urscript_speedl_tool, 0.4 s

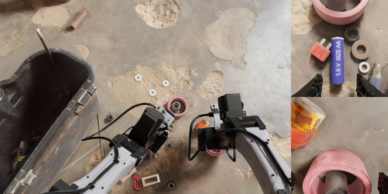R 227 848 129, -2 100 2, 100 1 5, 94. L 40 854 172, 36 85 39, 75 -1 -66, 40. Camera 877, 0 95 32, 100 0 0

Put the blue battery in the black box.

speedl(in_tool([0.002, 0.001, 0.001, 0.00, 0.00, -0.01]), a=5) # right
rq_move(0) # right
speedl(in_tool([0.000, 0.001, -0.001, 0.00, 0.00, 0.00]), a=5) # left
rq_move(146) # left
